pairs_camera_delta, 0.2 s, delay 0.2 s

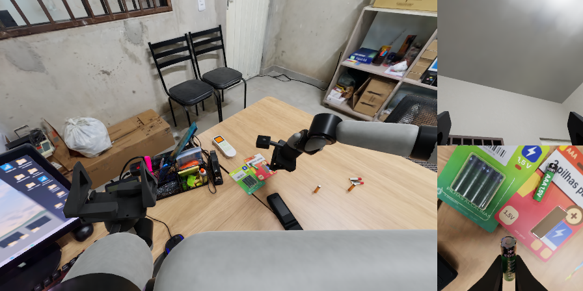R 197 78 641, -29 58 76, 32 -69 64, 9. L -175 38 289, 16 -85 -50, 96 1 28, 89. Base. Camera 602, -2 -70 -72

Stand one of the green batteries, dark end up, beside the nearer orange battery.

R: position x=+40 y=+18 z=-17 rotation rx=+9.4 ry=-3.4 rz=+23.2 grip=-9 | L: position x=+0 y=+0 z=+0 rotation rx=+0.0 ry=-0.1 rz=+0.0 | base forward=+0 left=+0 turn_left=+0.0
